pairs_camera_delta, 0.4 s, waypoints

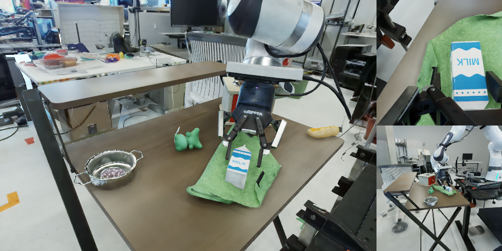R 114 72 471, -24 95 -21, -94 -18 29, 60. Camera 312, 5 -89 -46

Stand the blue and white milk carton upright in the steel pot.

position x=-6 y=+7 z=+4 rotation rx=+0.7 ry=-0.3 rz=+0.6 grip=+1
